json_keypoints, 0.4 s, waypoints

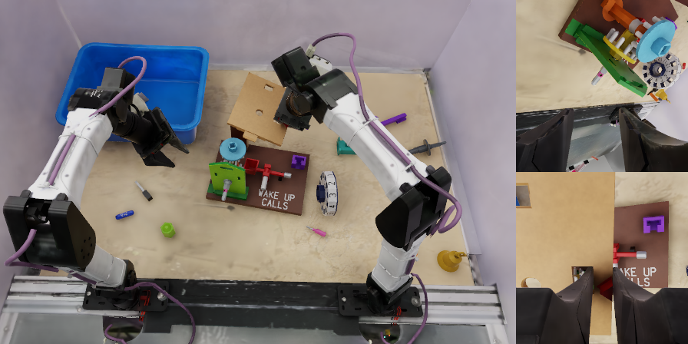R 371 -70 243, 57 6 -82, -27 -93 -25, 17. L 288 189 206, 22 -45 -87, 49 -72 50, 44. Camera -158 -1 963, 47 0 -88, 2 -100 2
{"right": {"points": [301.7, -76.2, 341.2, 375.6, -52.4, 247.8, 365.7, -86.7, 238.5]}, "left": {"points": [262.4, 243.1, 309.7, 303.8, 166.0, 221.7, 272.9, 211.8, 190.1]}}

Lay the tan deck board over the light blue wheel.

{"right": {"points": [292.7, -1.8, 298.8, 377.7, -4.4, 213.4, 373.5, -26.6, 212.9]}, "left": {"points": [262.7, 242.0, 310.3, 304.3, 165.1, 222.1, 273.4, 211.3, 190.5]}}
